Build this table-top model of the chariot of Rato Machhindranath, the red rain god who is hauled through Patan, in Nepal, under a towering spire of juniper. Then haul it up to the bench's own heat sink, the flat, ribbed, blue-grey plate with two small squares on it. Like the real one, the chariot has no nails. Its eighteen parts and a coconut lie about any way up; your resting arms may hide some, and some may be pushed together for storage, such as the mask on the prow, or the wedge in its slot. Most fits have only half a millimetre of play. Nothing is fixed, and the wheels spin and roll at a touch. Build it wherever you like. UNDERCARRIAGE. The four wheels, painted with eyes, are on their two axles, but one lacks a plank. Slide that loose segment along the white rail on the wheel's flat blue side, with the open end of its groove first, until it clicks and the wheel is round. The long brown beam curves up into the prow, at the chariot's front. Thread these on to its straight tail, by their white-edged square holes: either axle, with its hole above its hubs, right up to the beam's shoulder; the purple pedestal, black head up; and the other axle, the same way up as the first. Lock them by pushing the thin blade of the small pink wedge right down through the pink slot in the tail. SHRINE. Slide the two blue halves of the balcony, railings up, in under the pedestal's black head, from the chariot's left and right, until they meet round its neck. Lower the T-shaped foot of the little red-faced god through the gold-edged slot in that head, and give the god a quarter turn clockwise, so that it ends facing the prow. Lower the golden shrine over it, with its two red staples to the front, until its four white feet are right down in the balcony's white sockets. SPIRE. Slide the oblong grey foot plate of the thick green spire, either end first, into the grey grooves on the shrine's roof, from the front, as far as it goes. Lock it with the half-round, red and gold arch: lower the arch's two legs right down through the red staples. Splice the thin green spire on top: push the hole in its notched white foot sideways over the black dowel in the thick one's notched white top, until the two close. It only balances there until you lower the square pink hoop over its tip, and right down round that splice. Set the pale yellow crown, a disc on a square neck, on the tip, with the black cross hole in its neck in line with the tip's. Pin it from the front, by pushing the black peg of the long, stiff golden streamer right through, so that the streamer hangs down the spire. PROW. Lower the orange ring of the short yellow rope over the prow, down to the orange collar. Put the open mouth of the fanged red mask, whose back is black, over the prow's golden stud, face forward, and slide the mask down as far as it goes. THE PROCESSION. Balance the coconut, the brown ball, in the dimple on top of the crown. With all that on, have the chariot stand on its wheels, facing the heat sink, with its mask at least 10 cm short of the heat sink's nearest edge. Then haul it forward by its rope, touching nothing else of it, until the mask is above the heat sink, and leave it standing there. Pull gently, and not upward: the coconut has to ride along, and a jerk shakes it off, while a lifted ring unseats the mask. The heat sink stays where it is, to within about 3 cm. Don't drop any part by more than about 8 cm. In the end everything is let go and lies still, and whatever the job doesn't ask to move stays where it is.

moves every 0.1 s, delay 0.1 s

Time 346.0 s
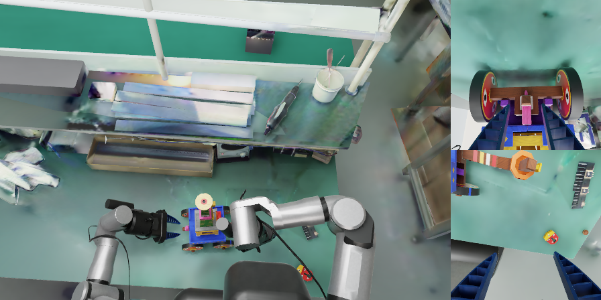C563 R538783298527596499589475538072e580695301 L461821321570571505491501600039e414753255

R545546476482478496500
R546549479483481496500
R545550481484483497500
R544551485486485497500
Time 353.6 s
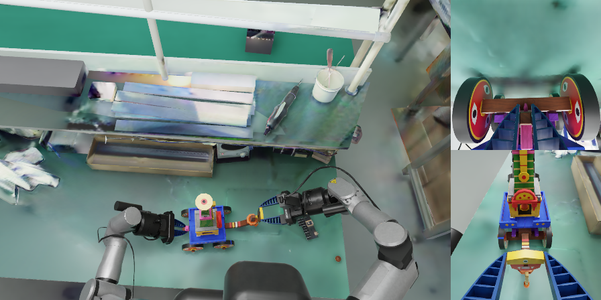C563 R539787328414551492491500600046e613707285 L468827322570571506491500600014e418756257

R491499500
R494500500
R496499500
R498499500
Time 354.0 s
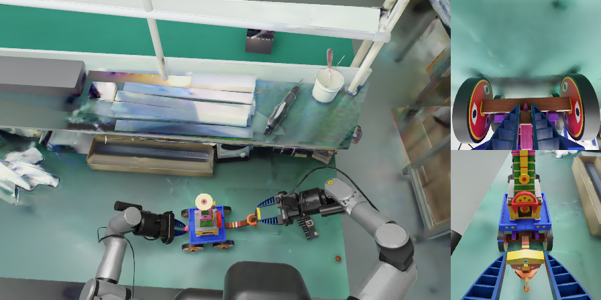C563 R536787328414551493492500600046e614708284 L468827322570571506491500600014e418756257

hold
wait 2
R499500501
R499501500
R500504499
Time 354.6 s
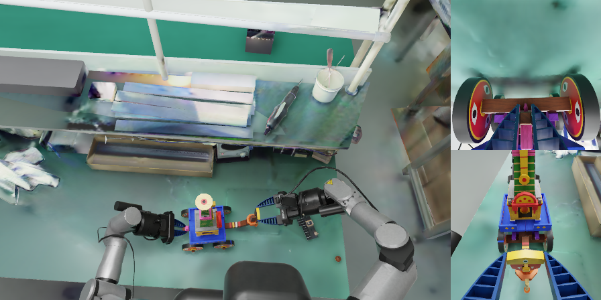C563 R536787328414551493492500600046e613708284 L468827322570571506491500600014e418756257

R501507499
R501510499
R501511500
R500509499
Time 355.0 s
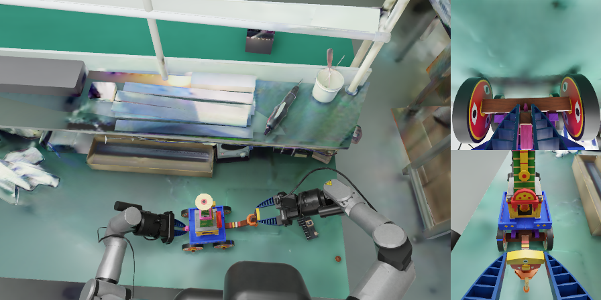C563 R536789328414551493492500600046e613710284 L468827322570571506491500600014e418756257

R500507499
R500504499
R500503499
R500501500
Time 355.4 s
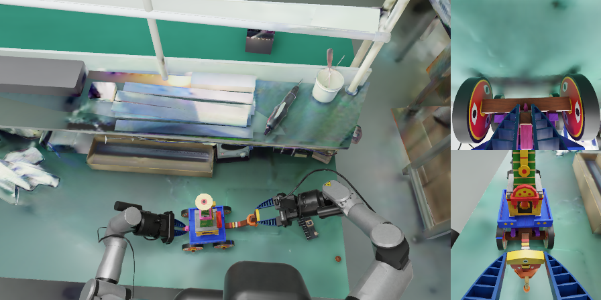C563 R536791328414551493492500600046e612711284 L468827322570571506491500600014e418756257

R500501500
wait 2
R501501499500501500514 L500500500500500500514
R501501499500501500514 L500500500500500500514
R500500499500500500511 L500500500500500500510
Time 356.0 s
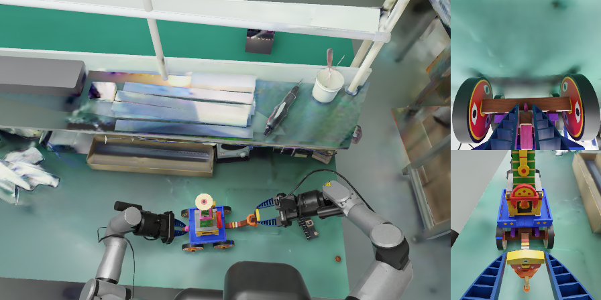C563 R536791328414551493492500600053e612712284 L468827322570571506491500600021e418756257

hold
hold
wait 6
R505498501 L496496500
R509495501 L493493500
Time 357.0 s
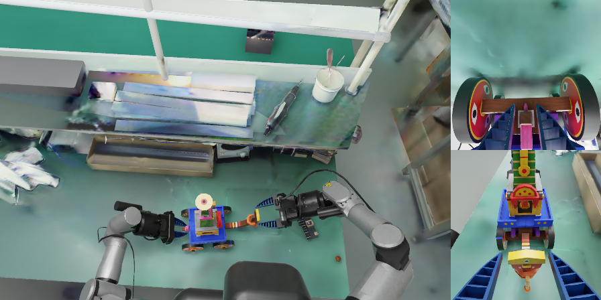C563 R536791327414551493492500600059e613711284 L468827322570571506492501600026e418756257

R521494499500501498500 L485485500501501500500
R530495497500501497500 L480480499502502501500
R541505489500501493500 L478479500508507504500
R548515484500501489500 L481481499513512506500
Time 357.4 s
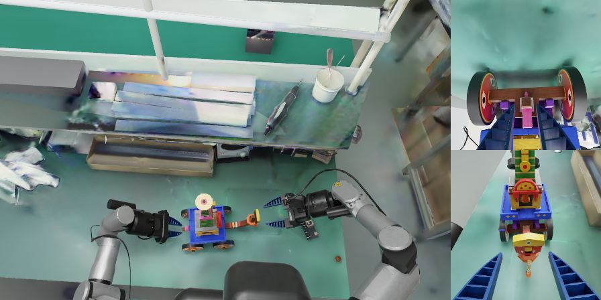C563 R545790327416554494493500600059e616708281 L462821321570572505495498600026e414753255

R553523478500501486500 L485484499519518509500
R554526477500502486500e519494476 L487487499523522511500
R555527475499502486500e519497474 L489487499524523511500
R554526476500503486500 L489487499524523512500
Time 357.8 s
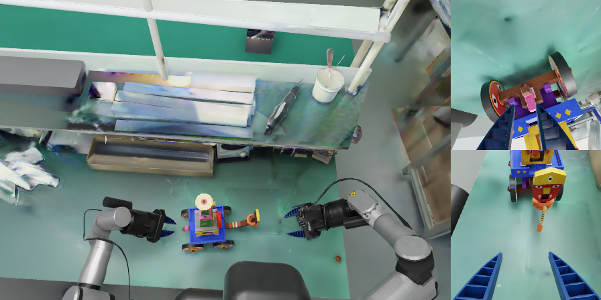C563 R567799319428569496494500600059e623704274 L456814321561579508524471593026e408749251

R554527475500502485500 L489487499525523512500
R554528474499502485500 L489487499525524511500
R554528474499502486500 L489488498524524512500
R555528474499502486500e510502480 L489487499524523512500
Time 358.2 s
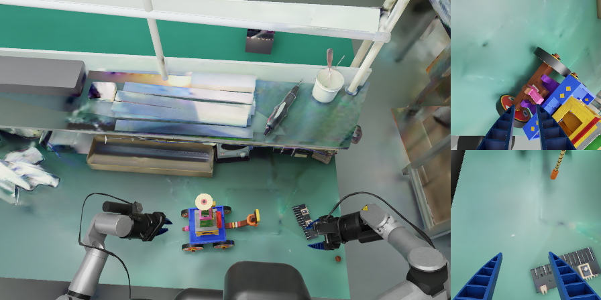C563 R590810310444583498497500600059e628702266 L452809321551584518559450563026e403745245

R556528473499502485500e509504480 L490487498524523511500
R554527475500503485500 L489487498524523511500e494492475
R551526475500503486500 L489487498524523512500
R548525475499502487500 L489487499525523511500
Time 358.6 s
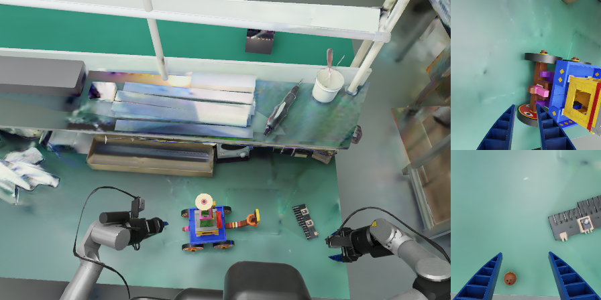C563 R612821302463593501500499600059e631702260 L448804320545583531583448519026e400741236

R537519481499502491500 L489487498524523511500
R526513487499502494500 L489487497524522511500
R512506494500501497500 L490487498524523511500
R504503497e502504494 L490488497523522511500
